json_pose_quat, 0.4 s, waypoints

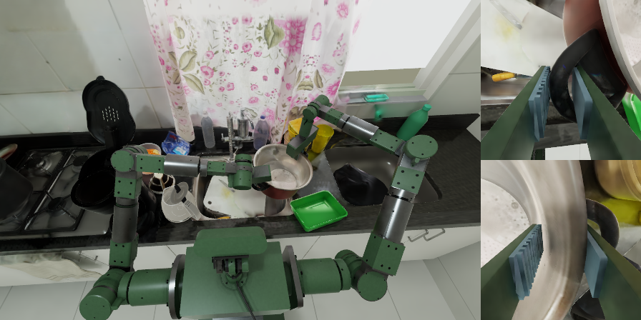R 523 -318 344, 13 -7 -99, 62 -77 13, 31. L 359 -86 369, 29 -15 -94, 0 -99 16, 19. Camera -118 -23 1122, 63 -2 -78, -5 -100 -2
{"right": {"position": [0.523, -0.318, 0.344], "rotation": [0.054, 0.939, 0.335, 0.050], "gripper": 0.031}, "left": {"position": [0.359, -0.086, 0.369], "rotation": [0.079, 0.986, 0.011, 0.147], "gripper": 0.019}}

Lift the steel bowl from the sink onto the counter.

{"right": {"position": [0.542, -0.428, 0.346], "rotation": [0.118, 0.955, 0.271, 0.023], "gripper": 0.000}, "left": {"position": [0.408, -0.176, 0.338], "rotation": [0.154, 0.978, -0.036, 0.136], "gripper": 0.000}}
